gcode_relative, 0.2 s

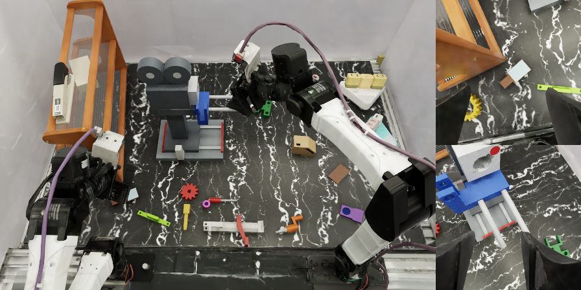R 376 -18 269, 48 77 -42, 87 -50 7, 55. L 182 298 187, 75 -8 -65, -27 -94 -19, 87. Camera -172 -4 921, 52 4 -85, 2 -100 -4

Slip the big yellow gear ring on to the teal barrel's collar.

T1 G91 G1 X10.4 Y-15.6 Z-8.9 A0.7 B-1.3 C-7.4 S55.5
T2 G91 G1 X-6.1 Y15.5 Z-11.5 A-0.9 B0.4 C2.8 S87.8
